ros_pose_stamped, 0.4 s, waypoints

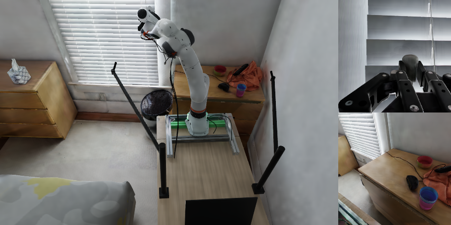R 733 375 503, 86 -4 -50, 5 100 1, 21. Camera -1206 252 1310, 71 -2 -71, -3 -100 0
pose: {position: {x: 0.7325, y: 0.3748, z: 0.5031}, orientation: {x: 0.024, y: 0.866, z: -0.009, w: 0.499}}
gripper: {position: 0.0214}

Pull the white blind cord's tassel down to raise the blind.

pose: {position: {x: 0.7245, y: 0.3717, z: 0.4507}, orientation: {x: 0.033, y: 0.877, z: -0.018, w: 0.480}}
gripper: {position: 0.0002}
